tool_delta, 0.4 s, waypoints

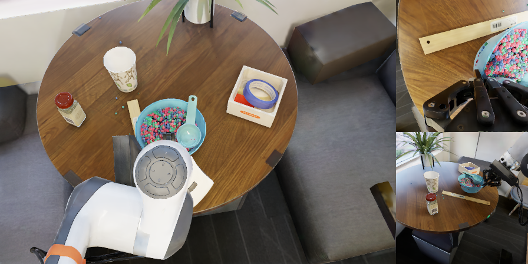R -62 710 294, -5 90 42, -6 -43 90, 4. Camera 791, 0 89 46, 100 0 0

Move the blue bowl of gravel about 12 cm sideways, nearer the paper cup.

R521495506497498500496
